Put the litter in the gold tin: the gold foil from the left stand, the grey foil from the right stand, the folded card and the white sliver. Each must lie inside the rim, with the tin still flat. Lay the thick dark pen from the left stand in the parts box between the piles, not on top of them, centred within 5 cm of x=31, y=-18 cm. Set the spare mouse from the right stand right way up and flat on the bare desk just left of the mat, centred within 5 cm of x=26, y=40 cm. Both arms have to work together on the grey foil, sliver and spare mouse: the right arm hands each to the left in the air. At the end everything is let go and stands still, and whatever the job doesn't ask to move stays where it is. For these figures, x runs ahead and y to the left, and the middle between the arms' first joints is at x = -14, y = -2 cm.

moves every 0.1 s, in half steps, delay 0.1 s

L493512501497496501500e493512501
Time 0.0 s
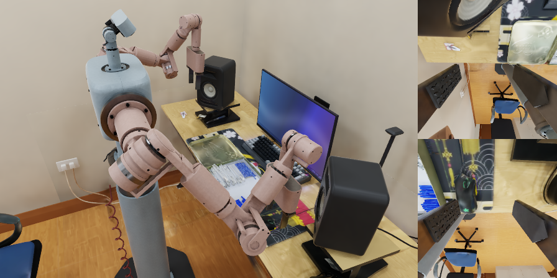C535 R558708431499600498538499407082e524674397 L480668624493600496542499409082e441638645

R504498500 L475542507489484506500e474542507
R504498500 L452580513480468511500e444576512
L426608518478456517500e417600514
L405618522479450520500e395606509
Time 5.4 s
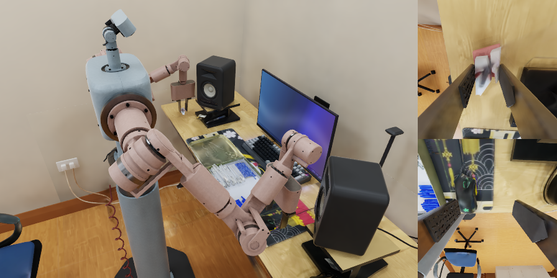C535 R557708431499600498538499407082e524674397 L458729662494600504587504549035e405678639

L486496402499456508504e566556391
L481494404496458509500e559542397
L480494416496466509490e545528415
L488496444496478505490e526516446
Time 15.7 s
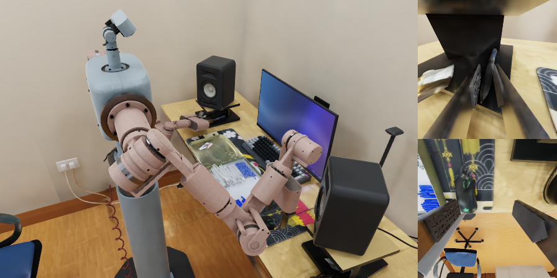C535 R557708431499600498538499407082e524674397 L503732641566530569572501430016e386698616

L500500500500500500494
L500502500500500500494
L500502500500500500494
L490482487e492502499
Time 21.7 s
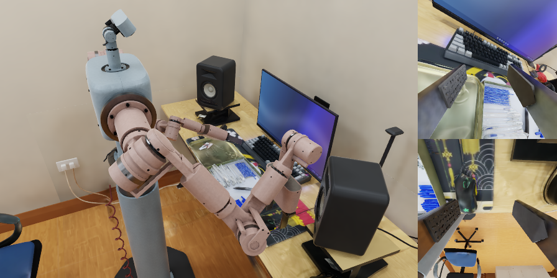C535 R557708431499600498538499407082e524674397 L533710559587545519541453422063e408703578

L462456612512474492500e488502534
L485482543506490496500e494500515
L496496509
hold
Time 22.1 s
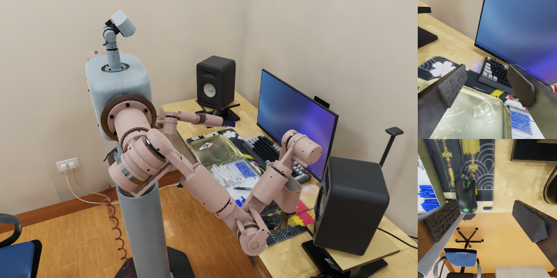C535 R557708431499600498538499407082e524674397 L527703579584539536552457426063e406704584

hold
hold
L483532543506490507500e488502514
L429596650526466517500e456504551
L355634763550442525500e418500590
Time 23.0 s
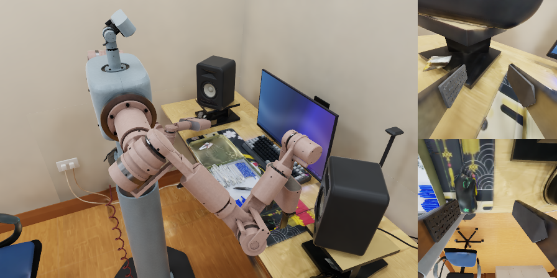C535 R557708431499600498538499407082e524674397 L497724631556528578583489445063e392703600

L442494574522488505500e473490530
L488498514
hold
hold
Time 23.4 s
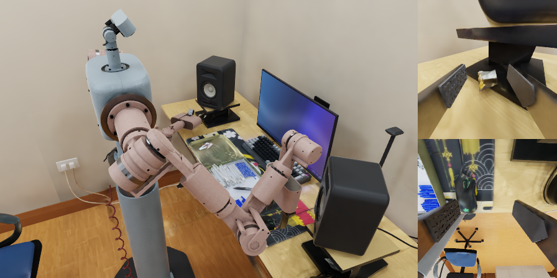C535 R557708431499600498538499407082e524674397 L484725648546516587588501453063e385701609

hold
L514516519e510498506
L533546557e529492520
L534550570e531490525
L518524542e518494514
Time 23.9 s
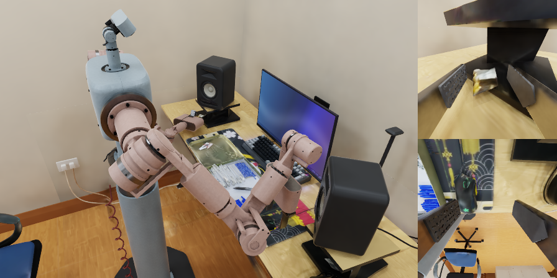C535 R557708431499600498538499407082e524674397 L489732656547517587588499453063e387700610

L506502511
hold
hold
hold
L499502502500500500466
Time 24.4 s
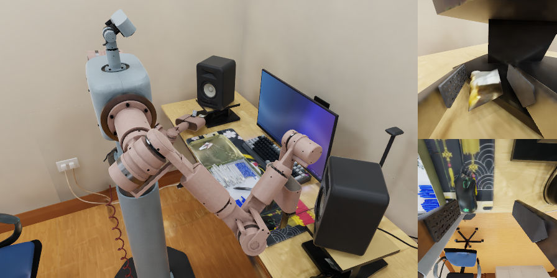C535 R557708431499600498538499407082e524674397 L489732657547516587588499453063e389700612

L499504502500500500466
L503504499501502503484
L501502498501500503488
L501502498499500502488
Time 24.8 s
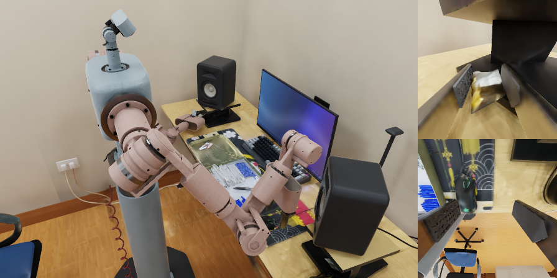C535 R557708431499600498538499407082e524674397 L489732658546515587588500453042e389700612

L500502500500500500488
hold
L496482483e493502497
L482446458e480504492
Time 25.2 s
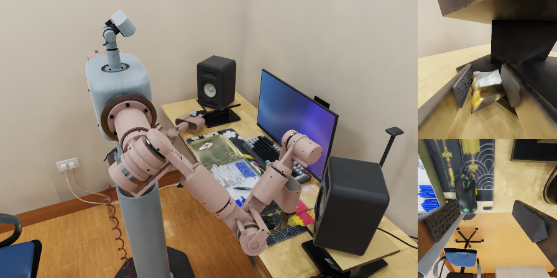C535 R557708431499600498538499407082e524674397 L489732657546515587588501453042e389700612

L475438455e475504492
L483470478e484502496
L494494493
hold
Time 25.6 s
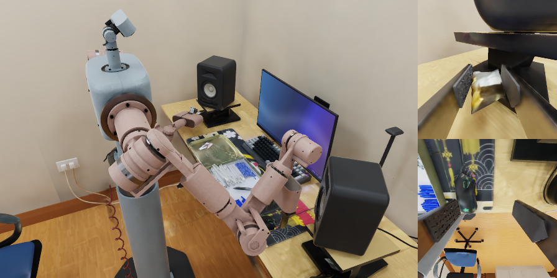C535 R557708431499600498538499407082e524674397 L486723651547516587588499452042e386700610

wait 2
L514504476497502503490e508506486
L548512412488510508490e532518448
L588512341478518511490e556524404
L610494301474524511490e575522379
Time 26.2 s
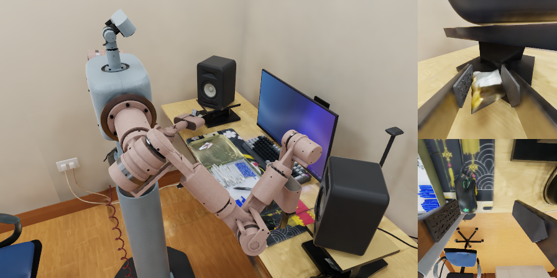C535 R557708431499600498538499407082e524674397 L492725639549522584586503449042e390702603

L607470308477524508490e573510383
L575466368484518502490e550502419
L531482444492508499490e520500465
L507496488
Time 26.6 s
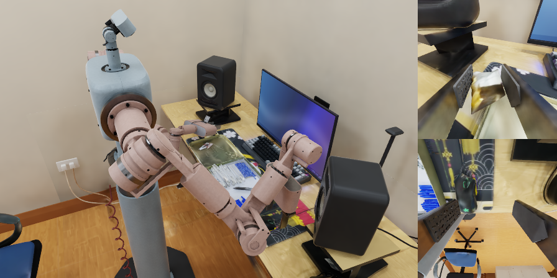C535 R557708431499600498538499407082e524674397 L510720606560535571577499436042e402704584

hold
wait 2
L515528457492508510490e509500473
L546570370475524529490e522496423
L552572344469530529490e528492410
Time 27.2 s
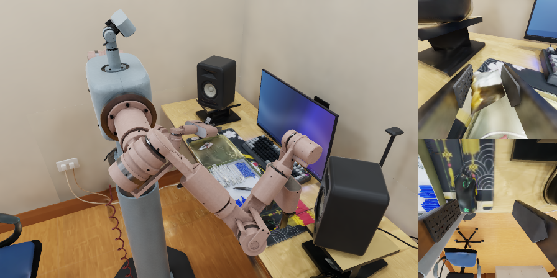C535 R557708431499600498538499407082e524674397 L512725600561542567574501433042e403704581

L528530410480514511490e514494450
L507506477495502502490
hold
hold
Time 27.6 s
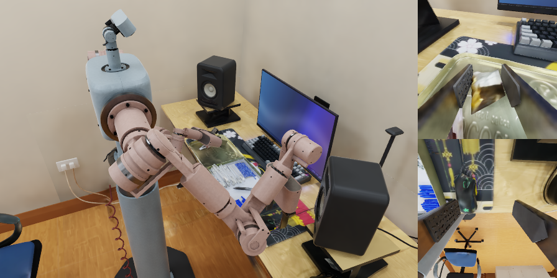C535 R557708431499600498538499407082e524674397 L518731584563555555566500425042e406703571

hold
hold
L500504500500500500540
L500508500500500500540
L500500500500500500521
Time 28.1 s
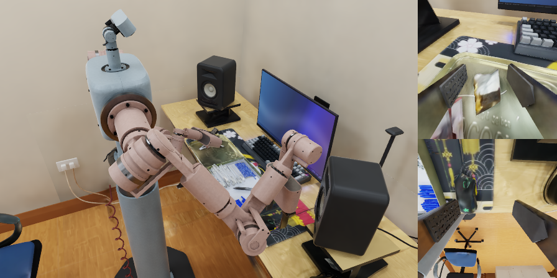C535 R557708431499600498538499407082e524674397 L518732584562555556567500425080e406703571

L499488502
L500478500
L500474500
L501470498
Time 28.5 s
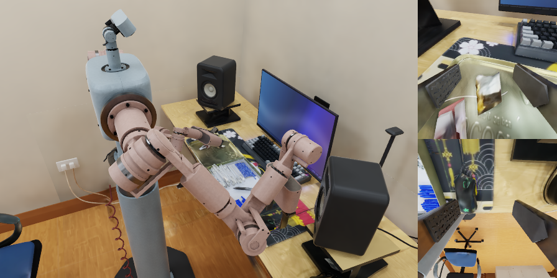C535 R557708431499600498538499407082e524674397 L517730585562555556567500425082e406703570

L501480498
L501492498
hold
hold
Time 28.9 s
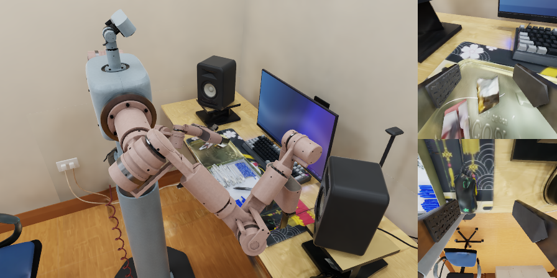C535 R557708431499600498538499407082e524674397 L518727584562555556567500425082e407703570

hold
L502502501497500501500e505500504
L505506504493496501500e518496509
L508508507483490504500e535492516
L508510507477486508500e553486524
L511506504473484508500e564480528
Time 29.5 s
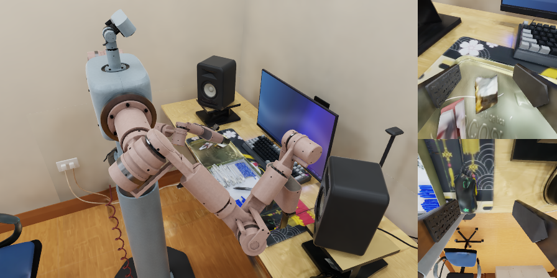C535 R557708431499600498538499407082e524674397 L518728585558561554570496429082e412701572

L512500498472484510500e571474533
L507494492471486514500e576468535
L503486488472488515500e575462534
L500478485476490516500e571460533
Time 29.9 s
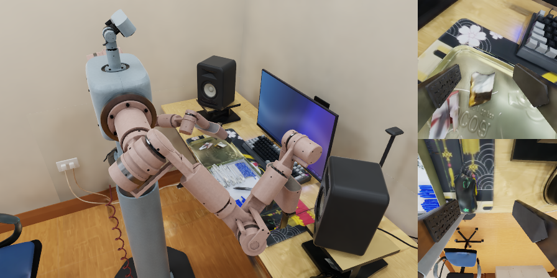C535 R557708431499600498538499407082e524674397 L519729584546576545578489439082e426696578

L497474486481492516500e564460528
L496472488486496514500e553464524
L495476491491498511500e538472518
L496484494495498507500e523482512
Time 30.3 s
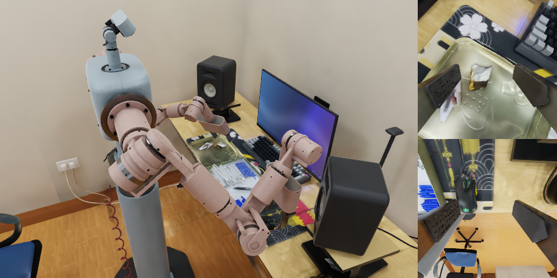C535 R557708431499600498538499407082e524674397 L518725581535586537582491444082e438689583

L499492497e510492506
hold
hold
hold
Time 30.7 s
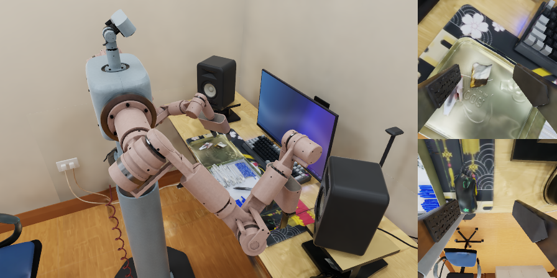C535 R557708431499600498538499407082e524674397 L517723580533587536583491445082e440687584

hold
L502502501e501498503
L502504501495498502500e505494509
L501506503491496507500e514488514
L503508503487494510500e522480520
L504506501485492511500e526474526
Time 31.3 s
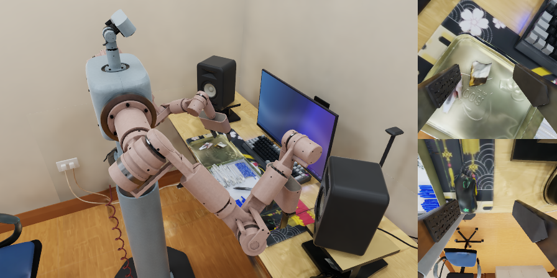C535 R557708431499600498538499407082e524674397 L518725580528591531585491447082e443684587

L502502501481490514500e531466530
L501496498477488514500e534460533
L500488494474486516500e535456536
L500480489472486517500e536452534
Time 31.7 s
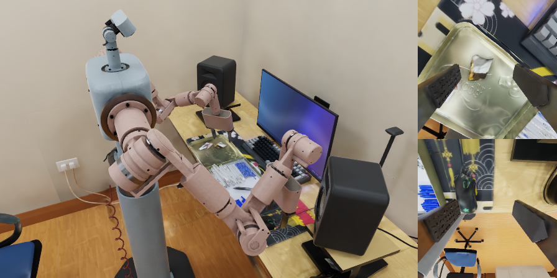C535 R557708431499600498538499407082e524674397 L517725579518597519589493455082e449678592

L498470484470486516500e534450533
L497460480470484516500e531448534
L497452475470486516500e530446532
L498446473471488514500e527448530
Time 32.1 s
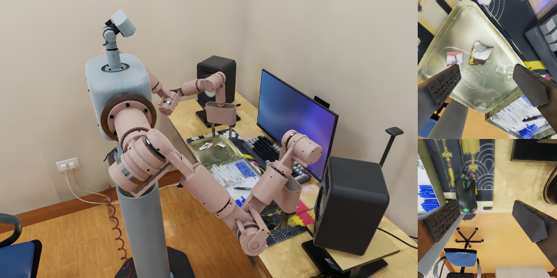C535 R557708431499600498538499407082e524674397 L516719575504600499594496466082e455669599

L498444473473488513500e521452528
L498444473477490510500e519458523
L499450476480492507500e514466519
L500460483484494507500e509474515
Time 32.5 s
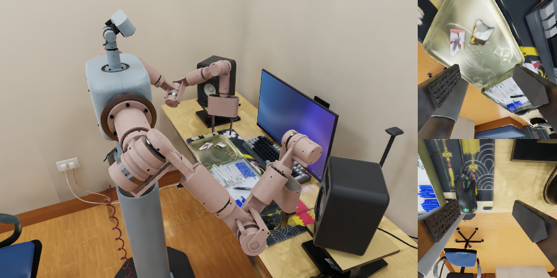C535 R557708431499600498538499407082e524674397 L515708569496598481597499474082e459660604

L501476492490496503500e505484509
L501490496e500496504
hold
hold
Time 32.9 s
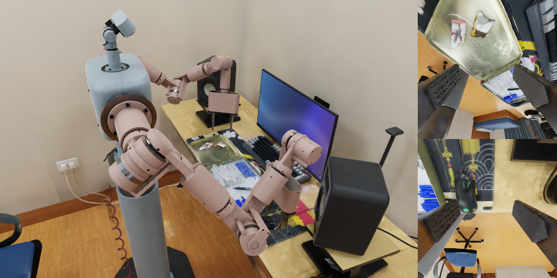C535 R557708431499600498538499407082e524674397 L515704568494597475597500477082e461657606

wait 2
Re500500500
R500504500496502499500e500500500
R498508499493506497500e500500500
R499512497489508496500e500498500
R500516496485510494500e500498500
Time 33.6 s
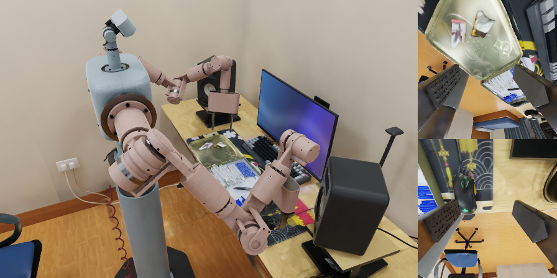C535 R557710431500600495535495407082e524674397 L515704568494597475597500477082e461657606

R500518496482512491500e500498500
R500520494479514487500e500498500
R502522490479514483500e501496498
R503524488478514480500e500496496
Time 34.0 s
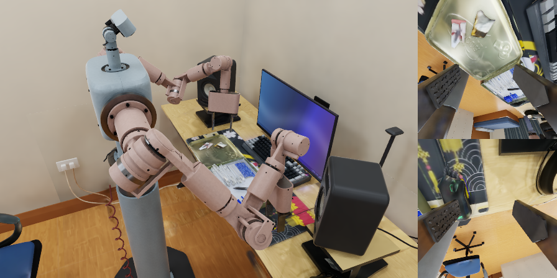C535 R557714429507598481524480405082e524674397 L515704568494597475597500477082e461657606

R503524486477516478500e501494496
R506522485476514473500e501494496
R509520482479512468500e502494494
R512518481482512465500e503492493
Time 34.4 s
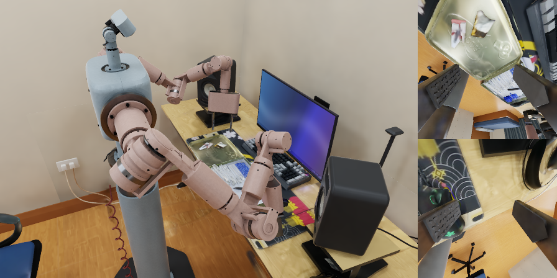C535 R558719426521591464506462408082e524673396 L515704568494597475597500477082e461657606

R515516480483510461500e504490491
R516512481484508459500e506488491
R518510481487504456500e506488490
R520508482492500456500e507486488
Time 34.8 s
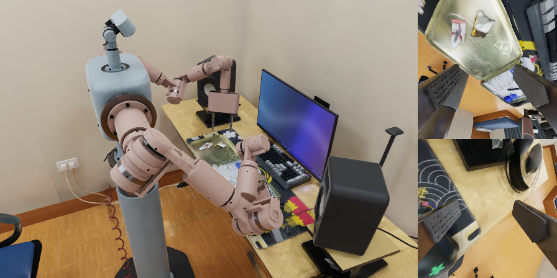C535 R561722422542577452485453413082e525671394 L515704568494597475597500477082e461657606

R522504483496496455500e508486486
R523502486500492457500e510484487
R520500489502490458500e512482487
R519498490506488459500e511482489
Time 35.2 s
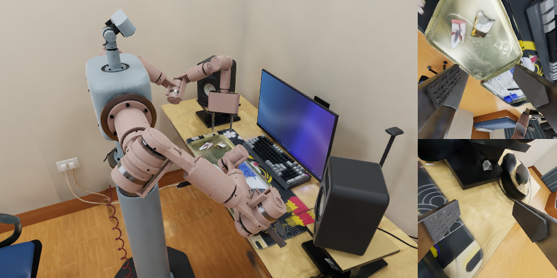C535 R565723419565559452472460413082e527668392 L515704568494597475597500477082e461657606

R518498492509484463500e512482487
R517498494509480467500e512480487
R515498495509480471500e513480490
R512498496512480475500e512480492
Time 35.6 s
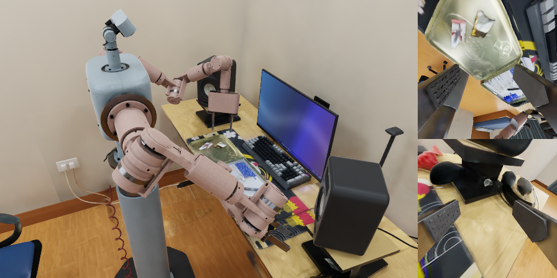C535 R569723417583542464472475407082e529664389 L515704568494597475597500477082e461657606

R510498497513478477500e512480492
R507500499514478482500e512480492
R505500498512480487500e511482494
R503500499511482489500e510482496
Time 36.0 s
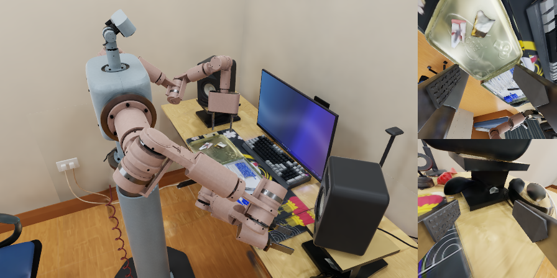C535 R571723417593531481483489402082e531660388 L515704568494597475597500477082e461657606

R501500498510484491500e508486497
R501500498509486495500e508486497
R501500498508488497500e506488496
R501500498505492498500e505492498
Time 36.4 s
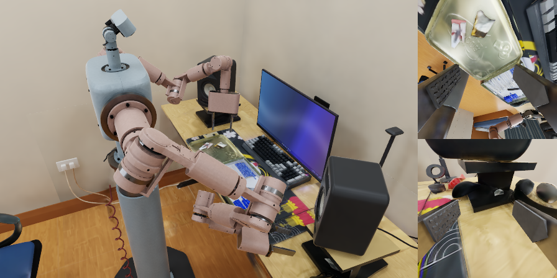C535 R571723416596527493494498400082e533657387 L515704568494597475597500477082e461657606

Re503496499
Re500498500
hold
hold
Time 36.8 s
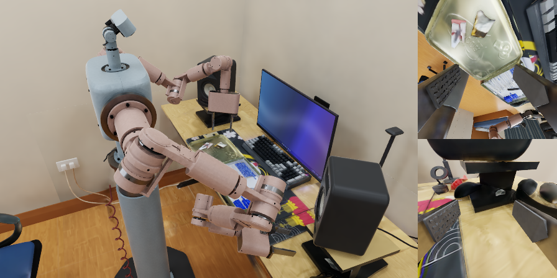C535 R571723416596526496496500400082e533657388 L515704568494597475597500477082e461657606

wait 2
R523498524501508498500e501502524
R559496569503524497500e504506571
R560494582506528500500e503504583
R527494550506516500500e502502548
R505498515
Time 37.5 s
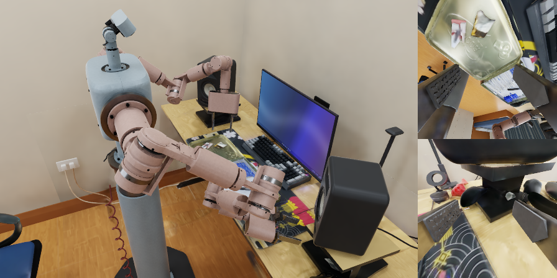C535 R580722428595526484483503402082e534657398 L515704568494597475597500477082e461657606

hold
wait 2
R506502511e498504506
R524504538498506499500e491514522
R542506562500512500500e484526541
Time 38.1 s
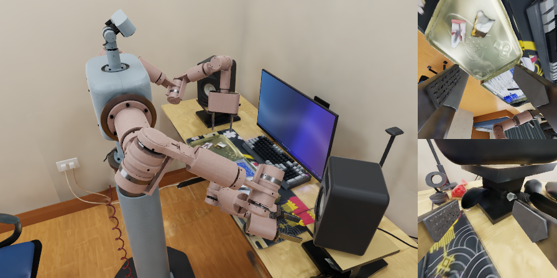C535 R583723431595525480479501402082e533659401 L515704568494597475597500477082e461657606

R544508572501516503500e479530552
R538510556500516506500e478528549
R523510535500512504500e484520535
R509506515e491508516
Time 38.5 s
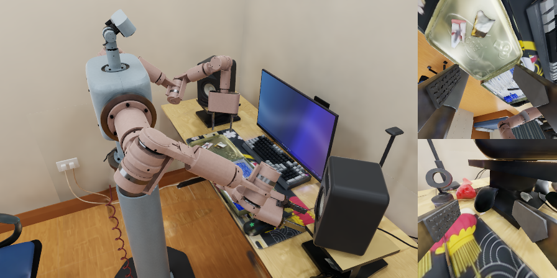C535 R591724442592528471469501405082e530663409 L515704568494597475597500477082e461657606

R500502504
hold
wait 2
R512504498e500500500
R538514492500504500500e499500502
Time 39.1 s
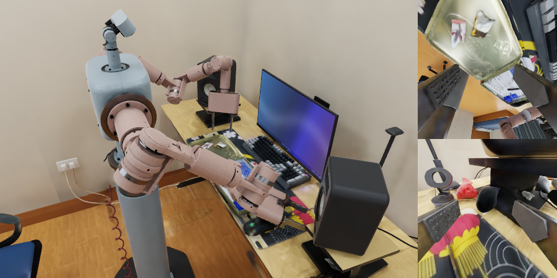C535 R591725443591528470469501405082e529664410 L515704568494597475597500477082e461657606

R565524483500508500500e498502506
R578528473500508500500e497502507
R569526467500508500500e498502506
R546516476500506500500e498502506
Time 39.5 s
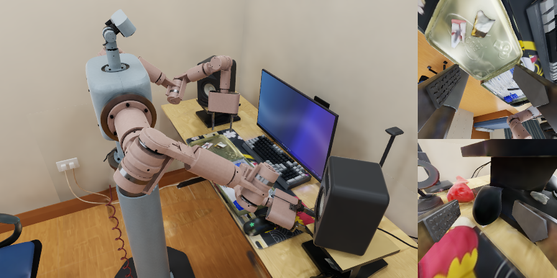C535 R604730438590528466465500406082e529664411 L515704568494597475597500477082e461657606

R519506490e499500504
R503502499
hold
hold
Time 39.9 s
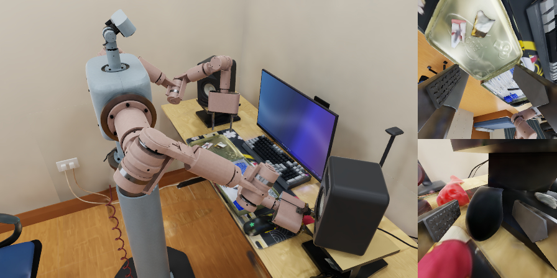C535 R608731436589528464463500407082e529664412 L515704568494597475597500477082e461657606

hold
R501500498500500500465
R500502500500500500465
R500502500500500500486
R500500500500500500491
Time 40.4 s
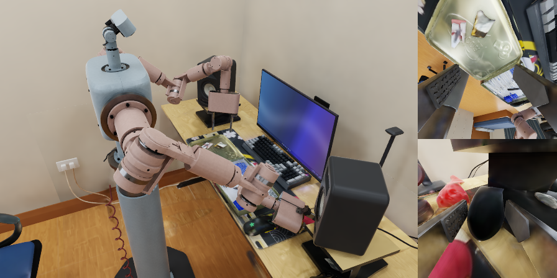C535 R608731436589527464463500407057e529664412 L515704568494597475597500477082e461657606

R500500500500500500491
R500500500500500500491
R492490503e503496499
R473464513e510486497
R458444518e515478495
R466452514e512480496
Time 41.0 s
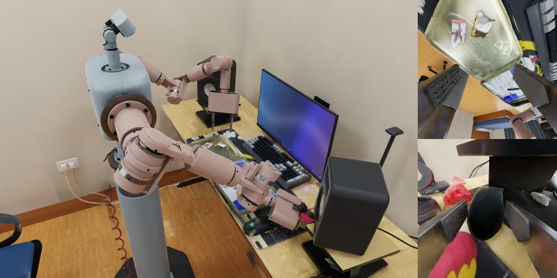C535 R602726439589528465463501407056e530663411 L515704568494597475597500477082e461657606

R487476506e505490498
R497494501
hold
hold
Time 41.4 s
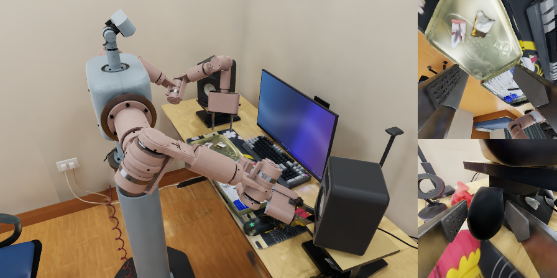C535 R601723440589528465464501407056e532660412 L515704568494597475597500477082e461657606

hold
R484496535501488503490e504490506
R443492604502462505490e513470520
R404492638503442508490e520456532
R410496606499450508490e517460526
R458496541497478503490e507480514
